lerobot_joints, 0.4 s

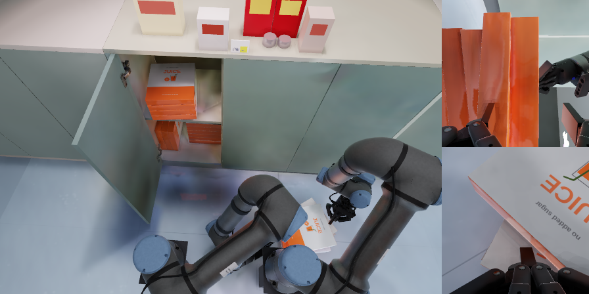R joints -119 -140 -116 -44 90 180, 263 -524 167, -44 25 -86, 49 87 0, 0. L joints -142 -171 -127 -66 -84 89, 175 -265 165, 52 -85 -5, 3 -4 100, 70. Camera -111 7 1454, 51 3 -86, 7 -100 0
{"right_j1.pos": -119.3, "right_j2.pos": -139.9, "right_j3.pos": -116.2, "right_j4.pos": -44.1, "right_j5.pos": 90.2, "right_j6.pos": 179.6, "right_grip.pos": 0, "left_j1.pos": -142.4, "left_j2.pos": -170.6, "left_j3.pos": -126.7, "left_j4.pos": -65.8, "left_j5.pos": -83.9, "left_j6.pos": 89.3, "left_grip.pos": 80}

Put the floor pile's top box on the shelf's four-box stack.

{"right_j1.pos": -117.1, "right_j2.pos": -139.5, "right_j3.pos": -119.7, "right_j4.pos": -41.3, "right_j5.pos": 91.3, "right_j6.pos": 181.5, "right_grip.pos": 0, "left_j1.pos": -142.4, "left_j2.pos": -170.5, "left_j3.pos": -126.5, "left_j4.pos": -66.0, "left_j5.pos": -83.9, "left_j6.pos": 89.3, "left_grip.pos": 80}
